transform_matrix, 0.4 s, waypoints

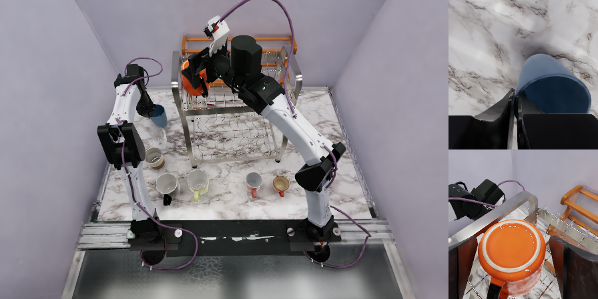R 425 121 439, 67 75 -3, 75 -67 1, 87. L 497 378 110, 36 19 -92, 51 -86 2, 6. Camera -113 42 855, 49 -1 -87, -1 -100 0
right matrix: 0.011 0.746 0.666 0.425 0.025 -0.666 0.746 0.121 1.000 0.008 -0.026 0.439; gripper: 0.087
left matrix: 0.782 0.511 0.357 0.497 0.476 -0.859 0.188 0.378 0.402 0.023 -0.915 0.110; gripper: 0.006

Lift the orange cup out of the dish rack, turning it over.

right matrix: 0.050 0.741 0.670 0.432 0.058 -0.672 0.739 0.129 0.997 0.002 -0.077 0.419; gripper: 0.088
left matrix: 0.791 0.517 0.328 0.496 0.487 -0.856 0.175 0.380 0.371 0.021 -0.928 0.094; gripper: 0.000
